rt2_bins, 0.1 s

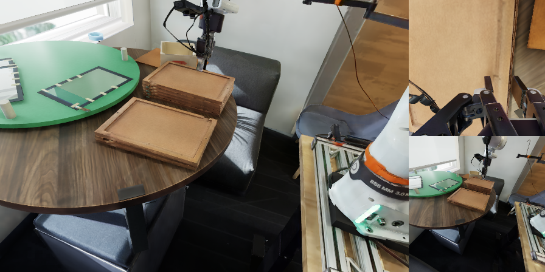R 537 -215 66, 0 31 -95, 4 -95 -31, 29. Camera 295 485 391, 21 -74 -65, -93 -36 12

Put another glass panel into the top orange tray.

0 128 128 130 128 128 128 170
